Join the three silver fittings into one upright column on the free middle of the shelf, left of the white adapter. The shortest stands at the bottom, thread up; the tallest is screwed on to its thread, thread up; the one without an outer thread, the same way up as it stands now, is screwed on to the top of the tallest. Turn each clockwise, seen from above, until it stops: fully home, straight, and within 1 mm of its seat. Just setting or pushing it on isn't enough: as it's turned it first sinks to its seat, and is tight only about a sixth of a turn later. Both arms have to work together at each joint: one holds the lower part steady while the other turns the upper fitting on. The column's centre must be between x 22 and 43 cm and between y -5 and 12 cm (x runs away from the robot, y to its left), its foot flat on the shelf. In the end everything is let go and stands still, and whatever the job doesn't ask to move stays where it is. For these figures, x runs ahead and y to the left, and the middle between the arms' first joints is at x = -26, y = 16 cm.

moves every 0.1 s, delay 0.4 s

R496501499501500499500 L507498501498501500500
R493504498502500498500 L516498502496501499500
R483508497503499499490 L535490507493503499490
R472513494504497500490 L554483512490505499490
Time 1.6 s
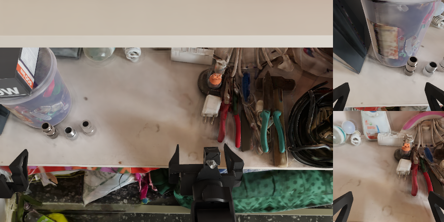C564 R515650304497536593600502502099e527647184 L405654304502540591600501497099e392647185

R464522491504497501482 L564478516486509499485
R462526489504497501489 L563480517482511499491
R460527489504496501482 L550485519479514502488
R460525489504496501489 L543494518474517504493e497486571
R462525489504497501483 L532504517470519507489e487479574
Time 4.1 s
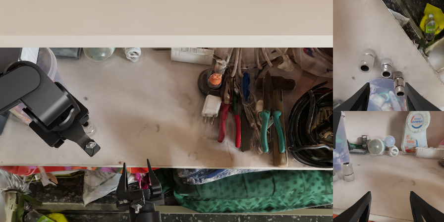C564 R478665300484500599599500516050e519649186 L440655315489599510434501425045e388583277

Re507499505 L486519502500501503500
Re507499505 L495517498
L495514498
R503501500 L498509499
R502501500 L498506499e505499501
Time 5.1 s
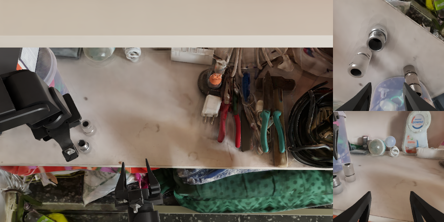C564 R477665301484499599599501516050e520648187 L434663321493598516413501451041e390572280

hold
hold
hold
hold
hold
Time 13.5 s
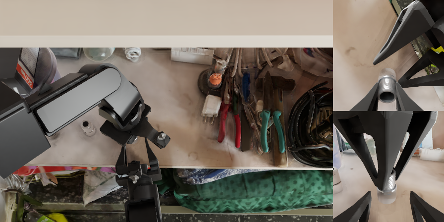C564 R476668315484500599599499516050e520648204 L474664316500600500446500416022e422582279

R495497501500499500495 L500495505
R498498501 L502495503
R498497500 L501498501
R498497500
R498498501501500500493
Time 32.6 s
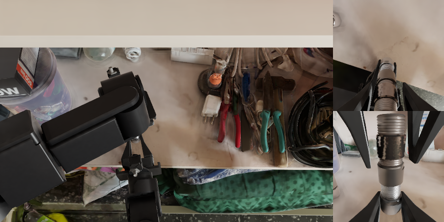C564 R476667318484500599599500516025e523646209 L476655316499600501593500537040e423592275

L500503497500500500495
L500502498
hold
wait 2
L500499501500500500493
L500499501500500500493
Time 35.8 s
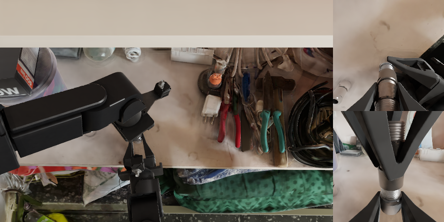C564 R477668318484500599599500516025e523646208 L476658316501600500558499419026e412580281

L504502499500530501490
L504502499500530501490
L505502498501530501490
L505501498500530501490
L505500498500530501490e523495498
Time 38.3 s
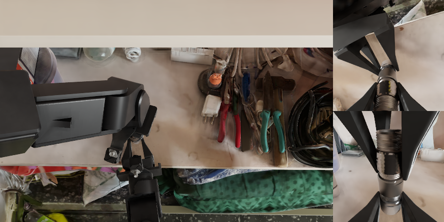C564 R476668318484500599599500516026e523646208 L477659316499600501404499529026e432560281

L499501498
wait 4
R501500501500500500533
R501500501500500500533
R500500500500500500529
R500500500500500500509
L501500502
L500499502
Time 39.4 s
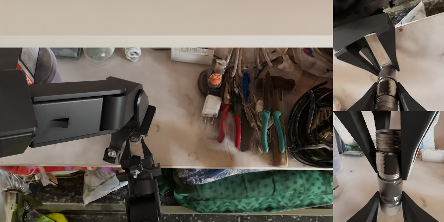C564 R476668318483499599599500517038e523646208 L476659316499600500404499529026e430560281

hold
R501499494 L501500501501496500490
R502499488 L501500501501493500490
R504500477500500501510 L501501500500485500490
R506503466500500500510 L500502500500478500490e492520500
R506507467499500500510 L503503502500472499490e492526500
R504504474499500500505 L506505498498467496490
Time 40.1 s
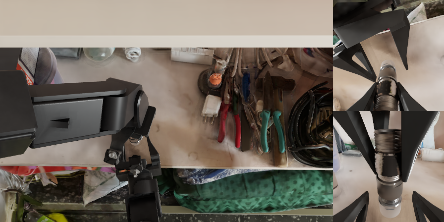C564 R476668318483500599599500517056e523646208 L476659315500600500404499527026e430561281

R501499487 L499505504499466499490
R499497492 L501503505498466498490
R499501493 L504503504498466497490
R499502493 L505506500497466497490
R499503493 L504507499496466496490
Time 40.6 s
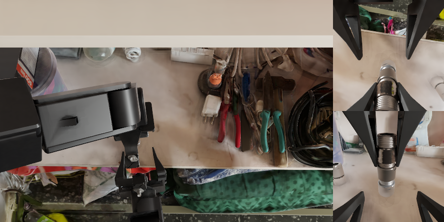C564 R478668308485500599599501515068e526647199 L476661315499600500401499486026e428569281

R499503493 L503507499496465495490
R500503495 L504507497496467494490
R500501497 L505508495495469494490e491539484
L508509493495478494490e495523490
L497510500499487500490
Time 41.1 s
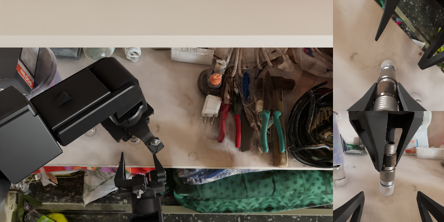C564 R478667307484499599599501516068e526647198 L475662318500600502430501428026e425586278

L498506501499493499490
L499506500
L498505500
L496505501e499492505
L497503501e499492505
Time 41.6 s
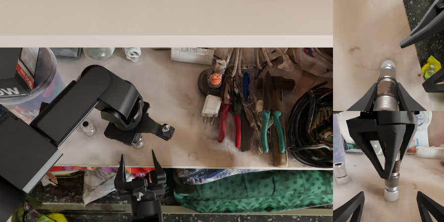C564 R478668306484499599599501516068e526647198 L477666316506600498463501407026e421601272

L492502503502501504490
L493501503501500503534
L494501503501500502534
L494501502501500502525
L494501502501500502505
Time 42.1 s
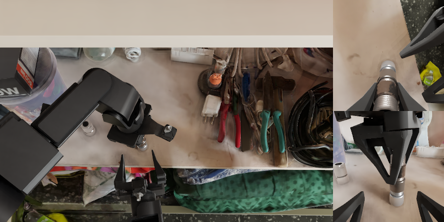C564 R478668306484499599599501516068e526647197 L479667315510599496465500406026e421600272

L497501501
hold
hold
L501495500500499500500
L501491500500498500500
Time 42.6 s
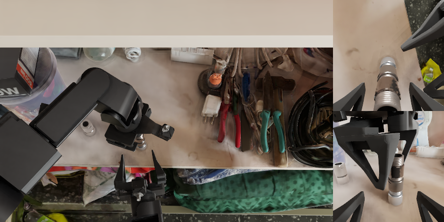C564 R478668306484500599599501516068e526647197 L476668316507600498465500406058e420600272

L504480500499493498500
L503473500500490498500
L500474499500483496500e483518491
L496475500500478496500e474509496
R500500502 L476484507503474504500
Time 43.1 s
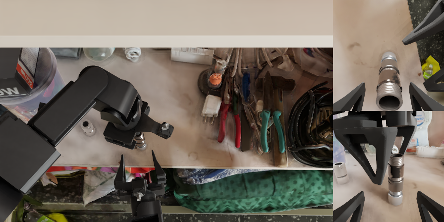C564 R478668306484500599599501516068e526647197 L475666317504600499466500406058e420600272

R499500504 L475490506502469503500
R498500510 L471495506502469505500
R497499516 L472493507502468504500
R496499522 L475490507502467503500
R495495528 L475492506501467502500
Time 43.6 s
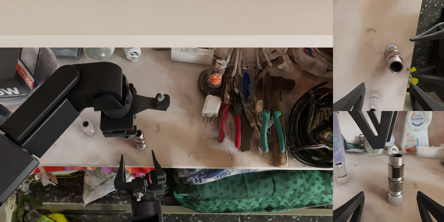C564 R478668306484500599599501516068e526647198 L472654318508600498511498401058e409604270

R494495526 L474494506500470502500
R495496523 L472496506500472501500e482487502
R497499517 L472499508500480501500
R497498514 L474502508500488501500
R497497510 L483510505500494500500
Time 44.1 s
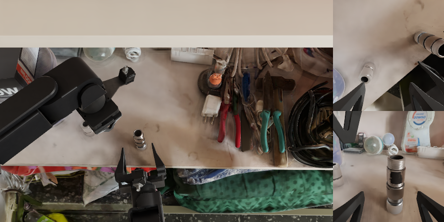C564 R477668312484500599599499516068e525647202 L457653322501600501569500428058e395600272

R498496508 L489515502e495492502
R498496507 L493519500e498490504
R498495508 L489519501500500504500
R498496508 L495509504
R498495508 L498505503
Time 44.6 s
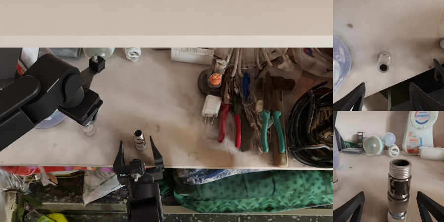C564 R476669316484501599599499516068e524647207 L447654325499600502585502448058e388597272

R499495506 L500503501e502492504
R501498503 Le501492504
R502500501 L498498503
L499496504
L499498502
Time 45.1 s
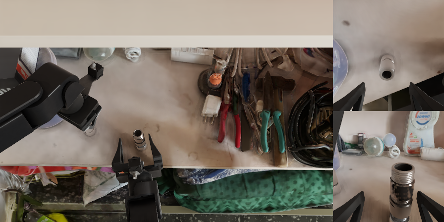C564 R476668317484500599599500516068e523646208 L445661325500600501586501449058e388595272

L500498502
L500498502
L500499502
hold
hold
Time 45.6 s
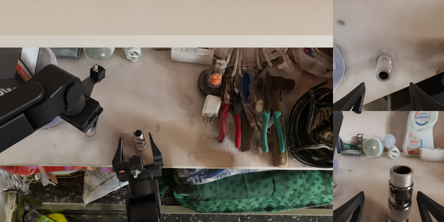C564 R476668318484500599599500516068e523646208 L445662324500600500585500448058e389594273

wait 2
R501500500 L500502500
L500505500
R503500499500500500490 L499511500
R504500499500500500490 L499518499e506498502
R506500499500500500486 L501523498e510499503
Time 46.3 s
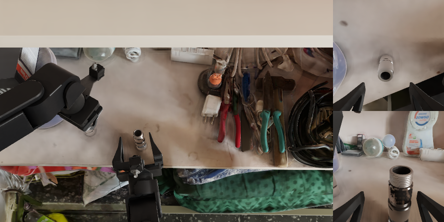C564 R476668318484500599599500516068e523646208 L445661325500600501586500449058e389593274

R506500498500500500493 L499526497
R507500498500500499492 L502520499499500501492
R507501497 L501519496498500501492
R506500497 L501517494498500500492
R504500497 L501514493
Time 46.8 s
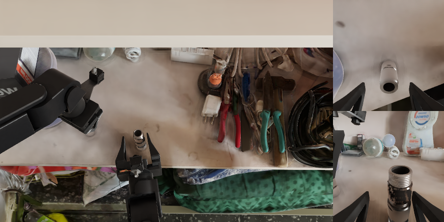C564 R476668318484500599599501516054e523646208 L444667326501600502586500449058e390593274

R504500497501500500494 L501509494499500501493
R504500497500500500494 L503506495499501501495
R504500498 L505505494
R502501498 L504505494
R500502497 L503505495
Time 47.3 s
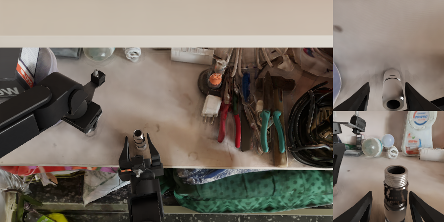C564 R477668318484500599599501516047e524646208 L443672327500600502587501450045e393595274

R500504497 L502505495
R500503497500500500493 L502503496499501500494
R500502499500500500493 L501502498500500500494
hold
hold
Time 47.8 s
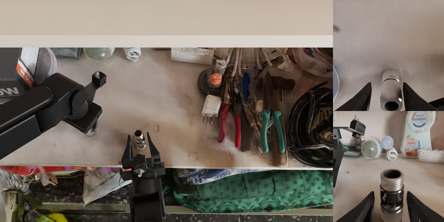C564 R478667318484499599599501516042e524646208 L444672327500600501587501450041e393595274

hold
hold
R500500500500500500465 L500500500500500500465
R500500500500500500465 L500500500500500500465
R499500500500500500474 L500500500500500500476
R499500500500500500474 L500500500500500500476
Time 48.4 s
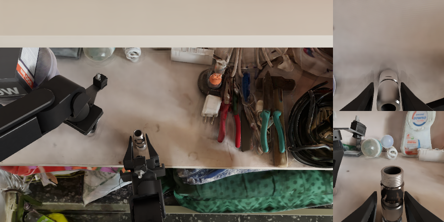C564 R478668317484499599599501516035e524646207 L444673326500600501586501449035e394595274

R499500500500500500474 L500500500500500500476
L500497500
L500494500
L504482499500496499490e495488504
L509470498501492499490e494484506
L516451498502486500490
L524436499503480499490
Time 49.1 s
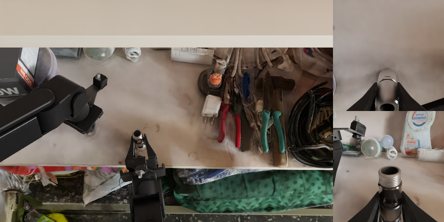C564 R478667317484499599599501516027e524646207 L444673326500600501586501450026e393595274

L538435493503475497490
L548437490503471497490
L560452486503472497490e546475514
L561465486503473497490e553478511
L546483492502478500490
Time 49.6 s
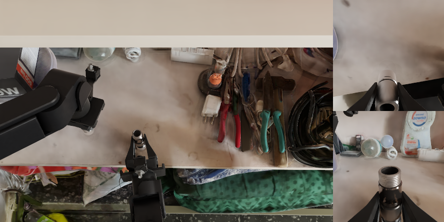C564 R478667317484499599599501516027e524646207 L448659321496600498598503479026e395590276

L536499496501482500490
L520508501499487499490
L512513503499492499490
L505509504499495499490
L501505504499497499490e504496501
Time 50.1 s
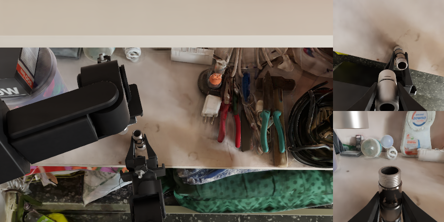C564 R478667317484499599599501516027e524646207 L471642314499600501597501524026e413583280

L502499503e501493502
L499493506
L499492506
L500494504
L499494504
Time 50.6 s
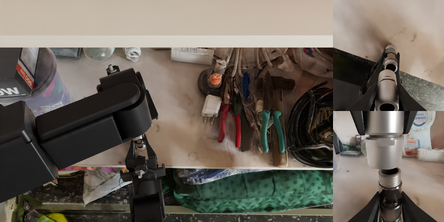C564 R478667317484499599599501516027e524646207 L478649313500600499593501537026e422587278

L499495504
L499497502
L500499501
hold
hold
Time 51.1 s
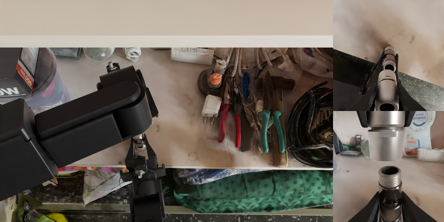C564 R478667317484499599599501516027e524646207 L478647314499600501593500537026e422586278

L499502500
L500504499
L499509498
L499512497
L499512496
L500511495
L500507497
L501506498
L500508498
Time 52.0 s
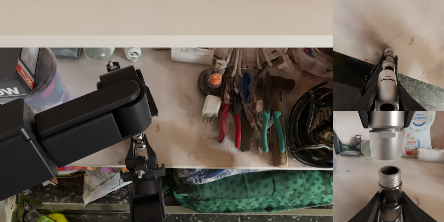C564 R478667317484499599599501516027e524646207 L478648314499600502593500536026e422586278

L500510498
L501511498
L501511499
L502512497
L501512496
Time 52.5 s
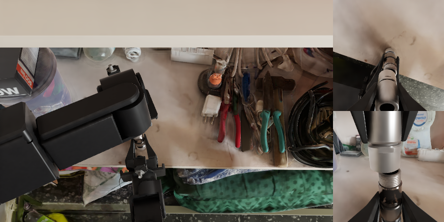C564 R478667317484499599599501516027e524646207 L477650314500600501593500536026e422588277

L500509497
L500506497
L500505497
L500505497
L501504497
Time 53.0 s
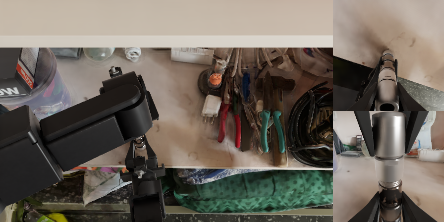C564 R478667317484499599599501516027e524646207 L478653315500600501593500536026e423590277

L500504497
L500504497
L500504497
L500504497
L500503497
